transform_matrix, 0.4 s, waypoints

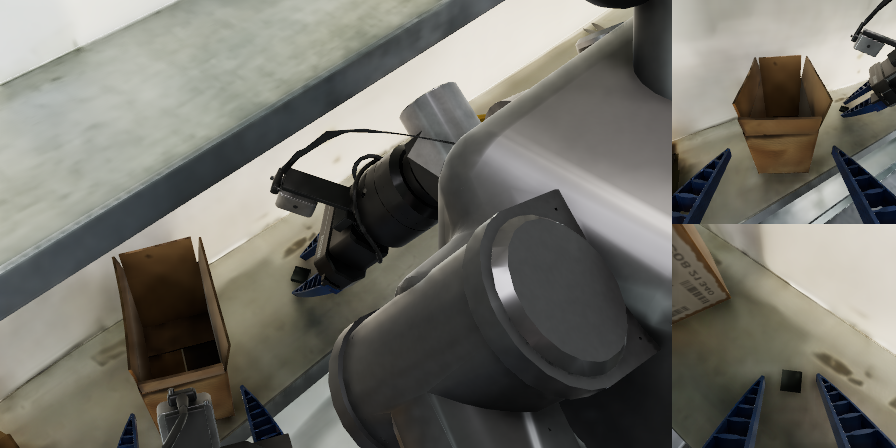R 323 59 12, 45 37 -81, 64 -77 0, 51. L 221 287 101, 87 -42 -27, -44 -90 0, 100. Camera -123 416 788, 47 -43 -77, -67 -74 0
right matrix: 0.625 0.636 0.453 0.323 0.515 -0.772 0.373 0.059 0.587 0.000 -0.810 0.012; gripper: 0.051
left matrix: 0.243 -0.439 0.865 0.221 -0.119 -0.899 -0.422 0.287 0.963 0.000 -0.270 0.101; gripper: 0.100

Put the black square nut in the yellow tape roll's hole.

right matrix: 0.624 0.637 0.453 0.324 0.515 -0.771 0.375 0.061 0.588 0.000 -0.809 0.010; gripper: 0.050
left matrix: 0.243 -0.439 0.865 0.221 -0.119 -0.898 -0.423 0.287 0.963 0.000 -0.271 0.101; gripper: 0.101
